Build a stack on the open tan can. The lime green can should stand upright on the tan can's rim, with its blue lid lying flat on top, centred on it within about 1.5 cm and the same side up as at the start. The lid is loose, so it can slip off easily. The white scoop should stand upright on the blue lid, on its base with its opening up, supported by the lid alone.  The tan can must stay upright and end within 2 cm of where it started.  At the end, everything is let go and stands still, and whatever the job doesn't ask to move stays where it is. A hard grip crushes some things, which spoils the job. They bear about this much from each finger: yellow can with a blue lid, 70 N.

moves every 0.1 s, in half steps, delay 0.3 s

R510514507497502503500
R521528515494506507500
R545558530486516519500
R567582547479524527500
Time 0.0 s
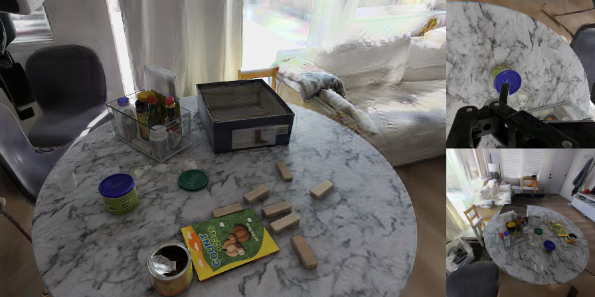C536 R417559360483596521428473564090e351479255

R589604564470538543500
R606620579461546553500
R611626583453552561500
R613626584449552566500
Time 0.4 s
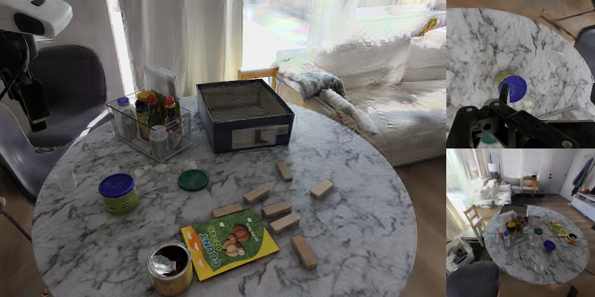C536 R421567362476596517434472570090e358477264

R610628585446552568500
R608628584446552568500
R601636582449552566500
R594644578450550564500
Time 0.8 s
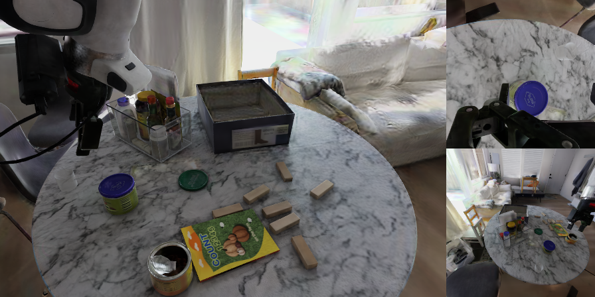C536 R435587372450586506466474590090e384481297

R572642565459540554500
R554638556465532546500
R531606543476520531500
R516572532486510519500
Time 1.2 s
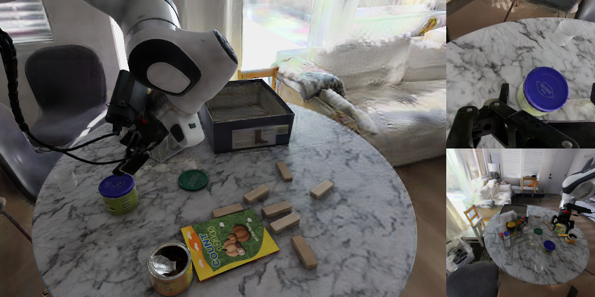C536 R445605381429571504494488599090e405498319

R510528524493506510500
R506498521496504505500
R506482514496504505500
R505478512496504505500
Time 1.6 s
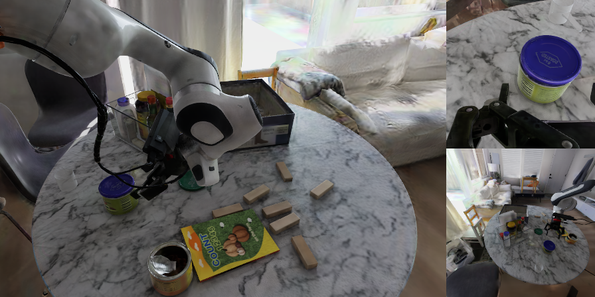C536 R449625385420560504504498600090e418518328

R502482507496504505500
R501486504496504505500
R501492504499504504500
R501496504
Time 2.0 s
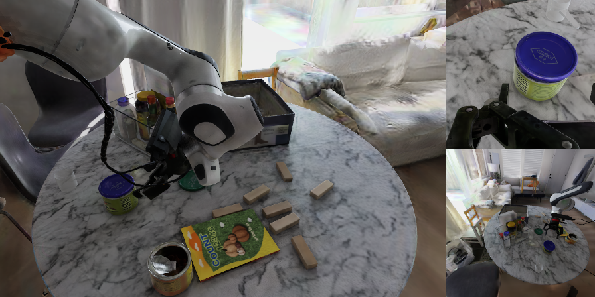C536 R450625386420560504504499600090e419520329

hold
hold
hold
hold
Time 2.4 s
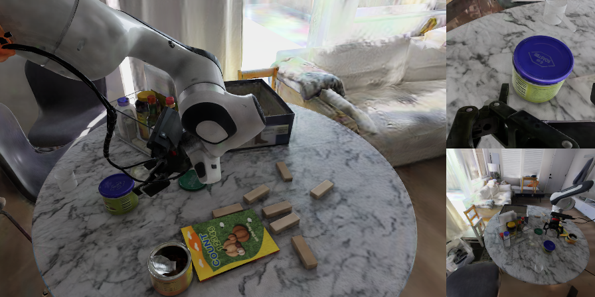C536 R450623387419559505506500600090e419520329

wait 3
R496518499
R492536498
R484566499
R477590501
R472586502
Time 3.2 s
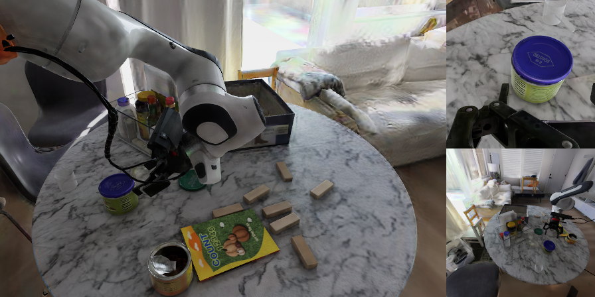C536 R450624387419558505506500600090e420521329

R469570499
R471546498
R473526498504498495500
R475514499504496495500
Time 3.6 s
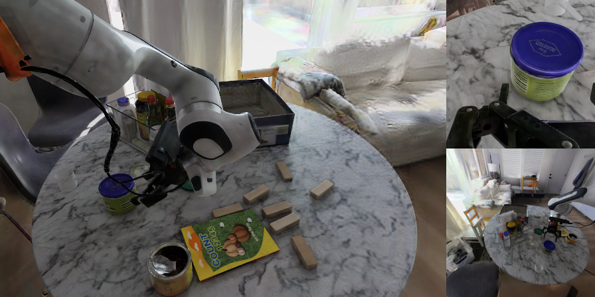C536 R447634387418557505507502600090e421525331

R474510496504496495500
R474508496504498495500
R472508496506498493500
R470504495506498493500
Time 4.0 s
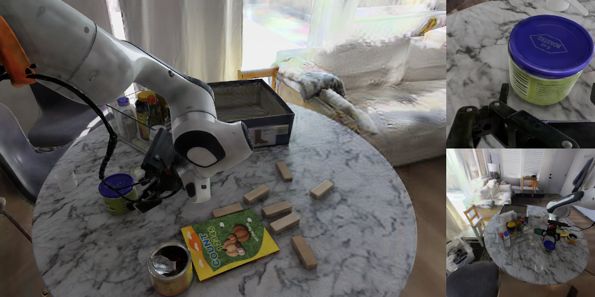C536 R443638388418556504507503600090e420527332

R469502493506498493500
R467498492506498493500
R467498492506498493500
R467496490506498493500
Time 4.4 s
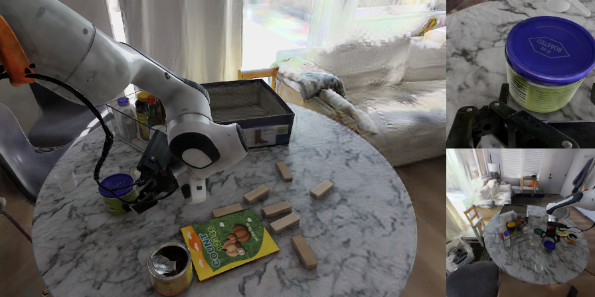C536 R440640388417556504507503600090e419526333

R467498490506498493500
R476496491506498493500
R482496490506496493500
R486496490506496493500
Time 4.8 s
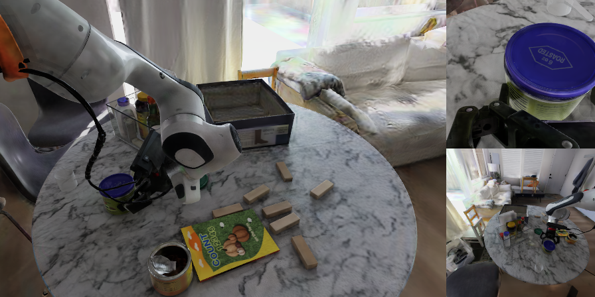C536 R437640389417556504507503600090e418524333

R490498491506496493500
R491498489506498493500
R491498489504498493500
R491498489504498495500
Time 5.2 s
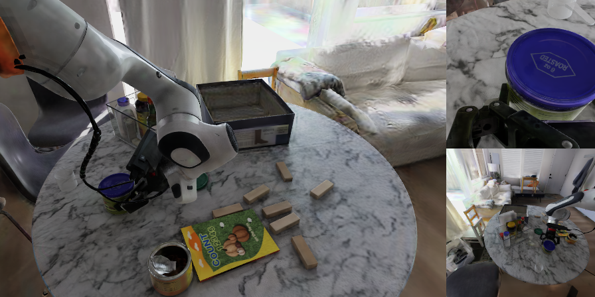C536 R435640389417556504507503600090e417523333

R489498488
R493502489
R497504491
R502504494
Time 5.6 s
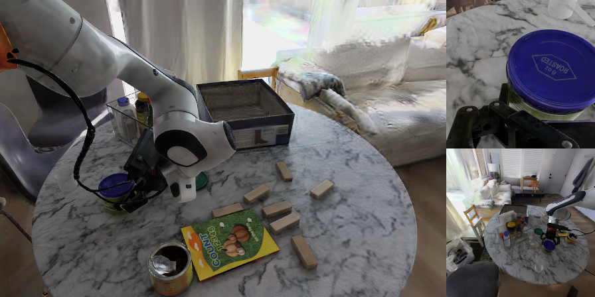C536 R435639389419558505506500600090e416521333

R502504499
R504502501
R503502503
R503502503
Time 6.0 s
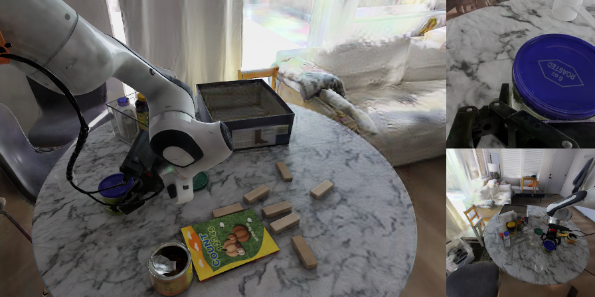C536 R434639387419558505506500600090e415519332

R503502503
R503502503
R503502503
R503502503
R503502503
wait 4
R498502499499500502460
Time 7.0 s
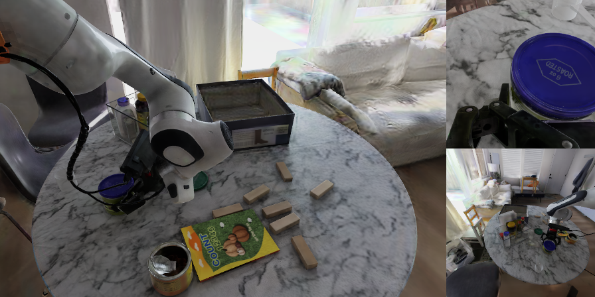C536 R434639387419559505506500600090e415519332

R498500499499500502460
R498498499499500502460
R498498499500500500460
R498480499500500500460
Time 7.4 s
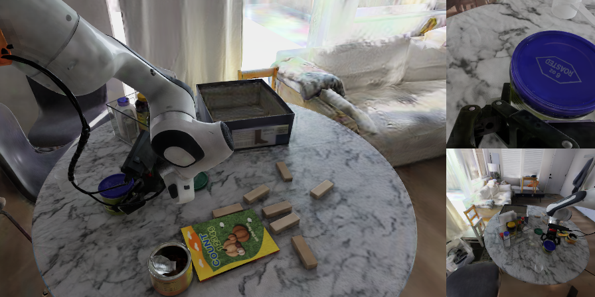C536 R434639388419559505506500600086e415520333

R498462499500500500460
R501430498
R501398496
R511386491
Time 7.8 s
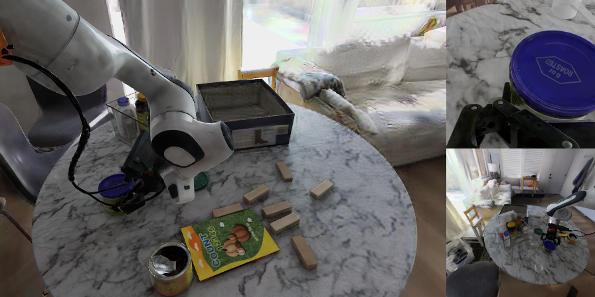C536 R435639388419559505506500600085e415520332

R522388483
R543412469
R561436458
R593462446
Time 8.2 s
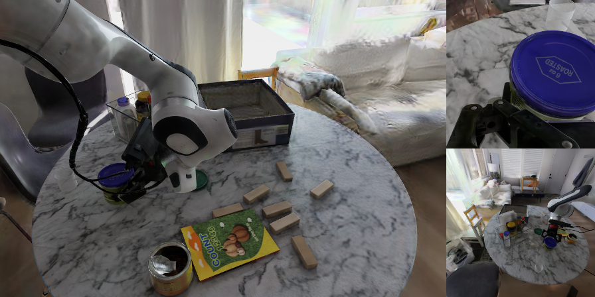C536 R437627389419558506506498600085e414516330

R619478437
R639490433
R650500432
R641506440
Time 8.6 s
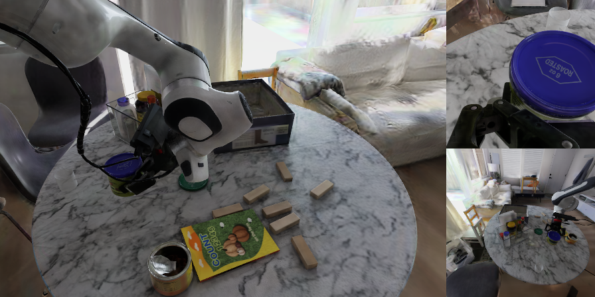C536 R445620384419559506506498600085e416514327

R628508448
R599508463498494501490
R577506473498494499490
R550504486496494499490
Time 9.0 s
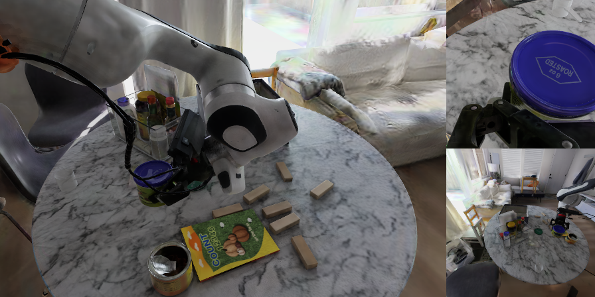C536 R465619375419558508509499600085e426524323

R531500495496496499490
R518498497
R511494497
R510492495
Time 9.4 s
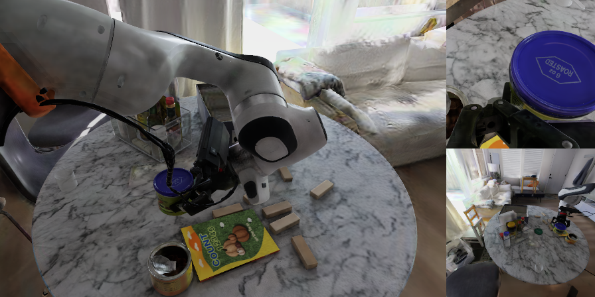C536 R475620371419558506507499600085e432535320

R509492492
R508492494
R506496495
hold
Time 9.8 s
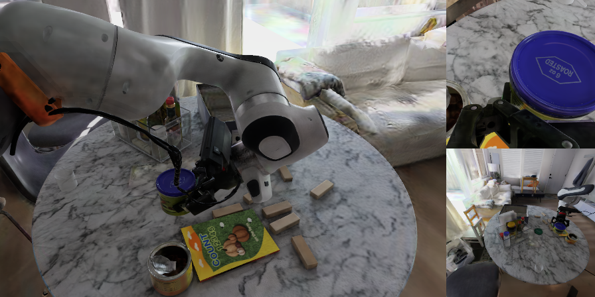C536 R476620371419558505506500600085e433538320

hold
R498502501
R497502503
hold
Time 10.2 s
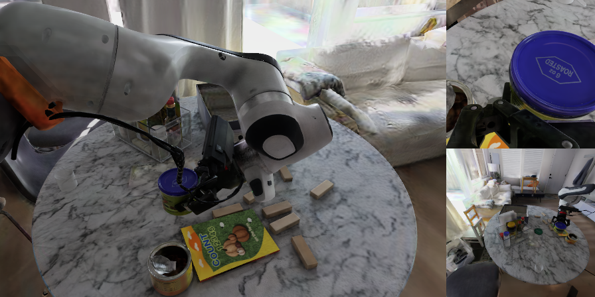C536 R477619370419558505506500600085e434538319

hold
hold
hold
R498498485
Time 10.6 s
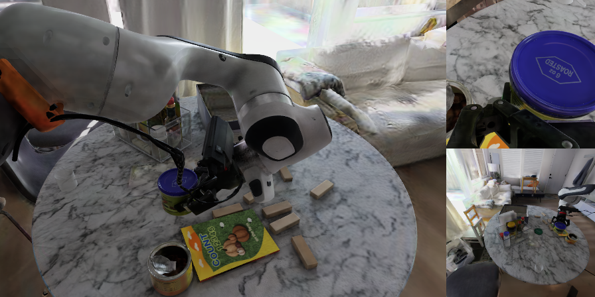C536 R477619370419558505506500600085e434538319

R497498468
R495496438
R492494414
R490488386
R487484369507500498490
R484482370509500498490
R480480379509500497490
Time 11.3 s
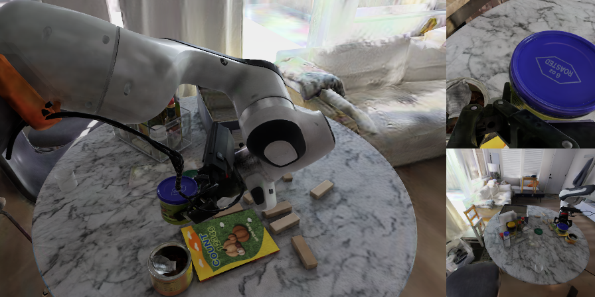C536 R477621363418558503506504600085e434536318

R477488403509500497490
R475496424509500497490
R475506451509500497490
R479512467507498496490
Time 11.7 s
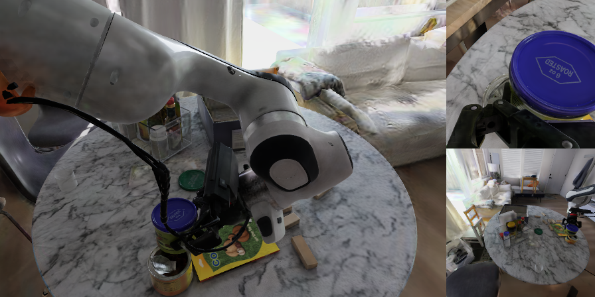C536 R478619345418558503506504600085e433528314

R483516480507498496490
R488518486507498496490
R490512491507498496490
R492506491507498496490
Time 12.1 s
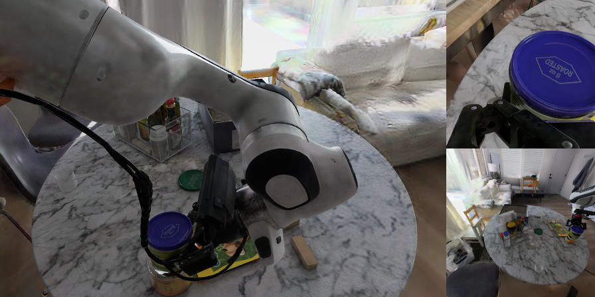C536 R477620338418557503507503600085e432524312

R493504494507498496490
R493502494507498496490
R493502494507498496490
R493502494507498496490
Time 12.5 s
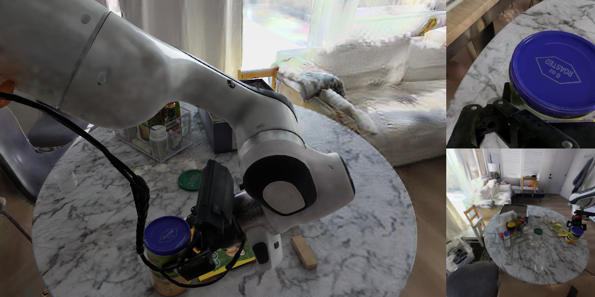C536 R476622337418557504507503600085e432524312

R492504493505498497490
R491502495
R492504498
R494508498
R496510501
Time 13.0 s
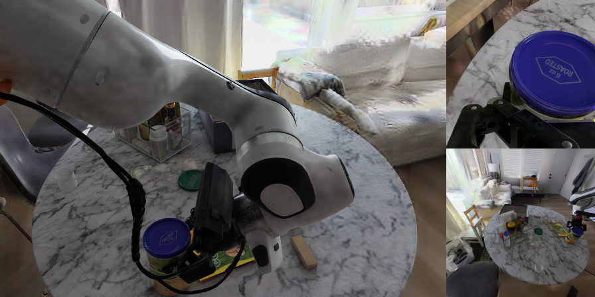C536 R476623336419558504506500600085e432523312

R496510501
R496508501
R496506501
R498504501500500500514
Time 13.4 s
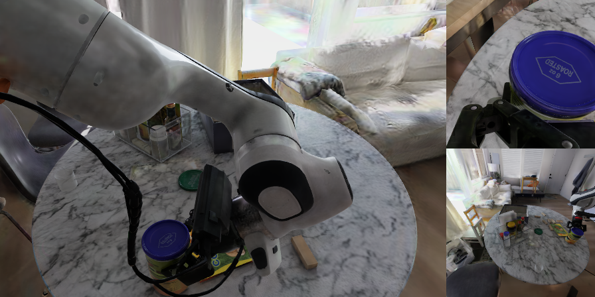C536 R476624336419558505506500600085e432523312

R498504501500500500506
R498504501500500500505
R498504501
hold
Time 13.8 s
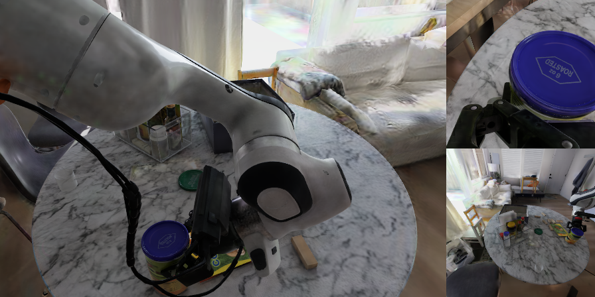C536 R475624336419558505506500600087e432523312

hold
hold
hold
hold
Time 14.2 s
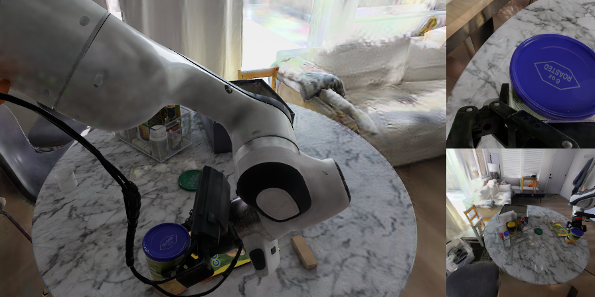C536 R475625336419558504506500600090e432523312

hold
R513498500
R526498497
R540498497
R551498496
R558498494
R561500493
R560486495
R559474497498500506500
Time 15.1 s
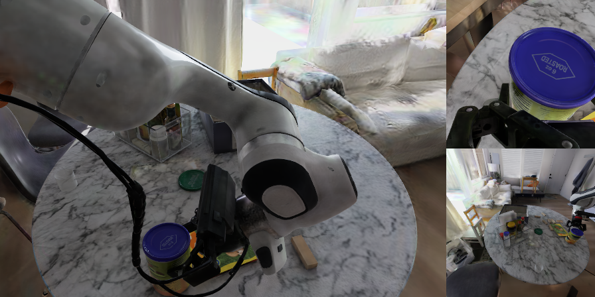C536 R479624336420560505506499600090e433524311

R548436500498500501500
R539402503497500497500
R515380513497498491483
R496368520495498488483
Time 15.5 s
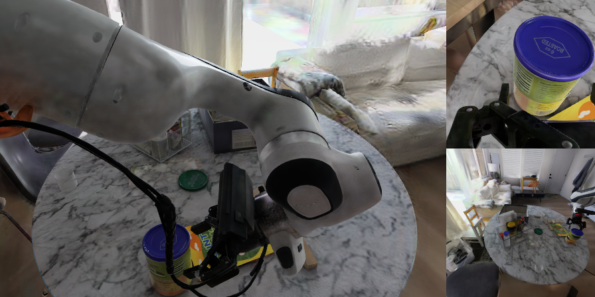C536 R486621335420560505504498600090e436530309

R459382534496496486486
R426402547494496484500
R384440566496494478500
R353470581496492472500
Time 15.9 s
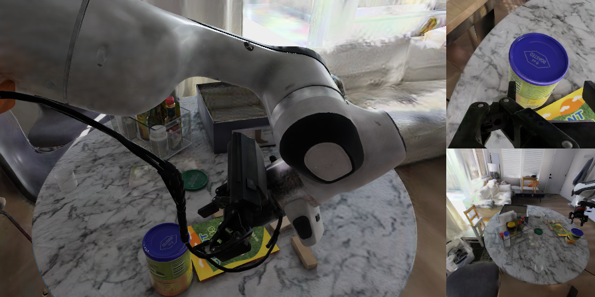C536 R490606337424565504502496600075e434524308

R326488588497492468500
R309496587498492464500
R299500580501492463500
R297504573501492461500
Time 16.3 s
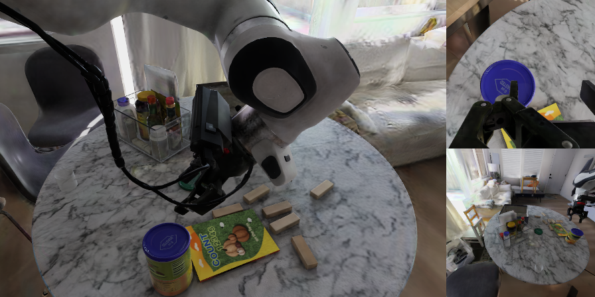C536 R480597350434575501495495600073e420506312

R304502571502492459500
R317496575503492455500
R327492578505494456500
R336490581505494456500
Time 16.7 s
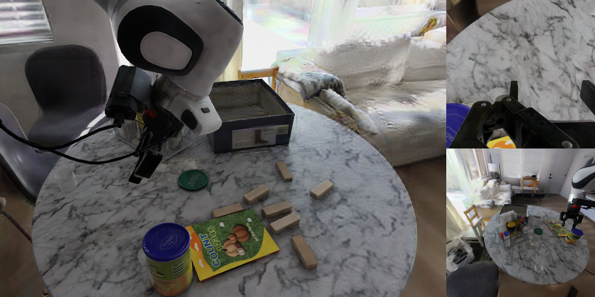C536 R454598367450586497486495599073e397488310

R342490582506494458500
R349492586506494458500
R363508582505496464500
R376524580503498468500
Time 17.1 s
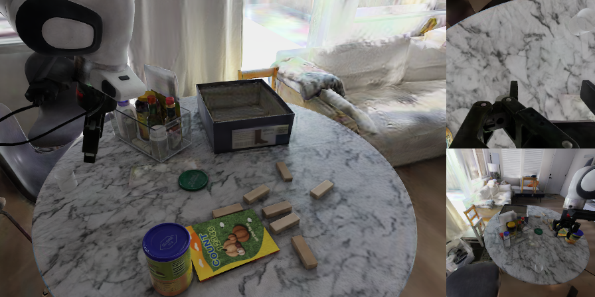C536 R427598382471596497477496597073e380479302

R405556566504500474500
R429582556502502478500
R461612539501504484500
R483634528500506487500
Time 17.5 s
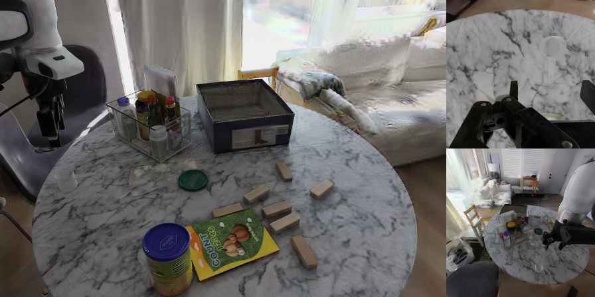C536 R404600396489599499469498595073e372477299

R500620521498508491500
R508600515497508495500
R512560516498508499500
R512530516498510499500
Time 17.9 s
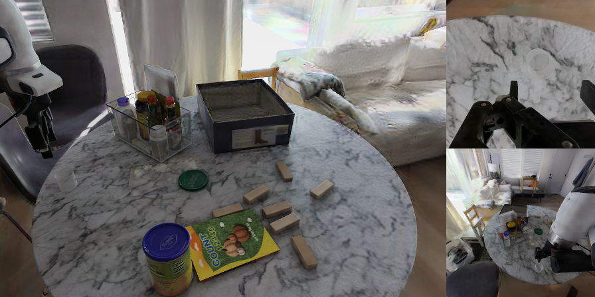C536 R395614400499600501466499594073e372479306

R514508515498510499500
R514500515498510499500
R514500515498508499500
R514500515498508499500
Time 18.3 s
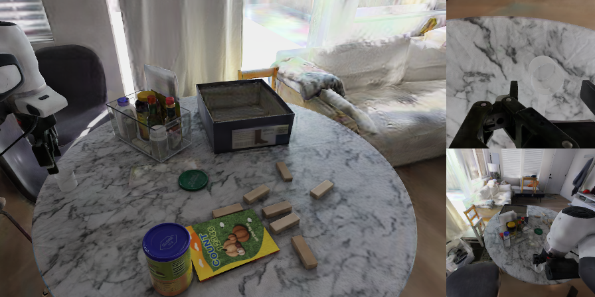C536 R394624400499600500466499594073e374482313

R513502512498508499500
R510504507496506499500
R506506502
hold
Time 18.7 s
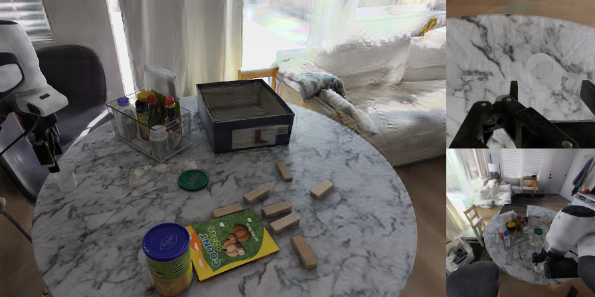C536 R395623402500600501468499595073e374482314

hold
R497498497
R497496497
R497496497
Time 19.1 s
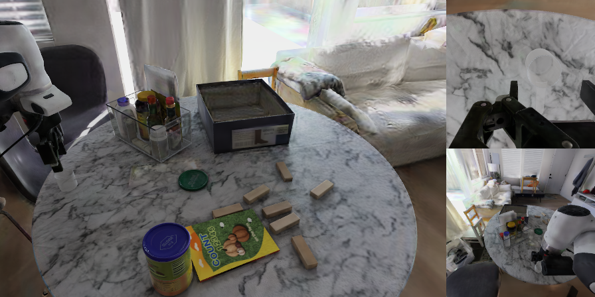C536 R396624402500600500470500595073e375483315

R499496498
R499496498
R501496498
R501496498
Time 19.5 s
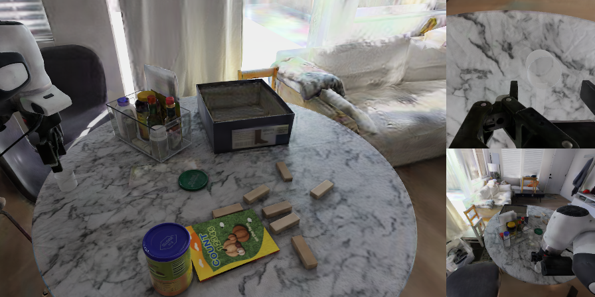C536 R396624402500600499470501595073e375483316

R501496498
R499510498
R496526499
R494552498
R494578500
R495588503
R498588506
R500572506
R502558509
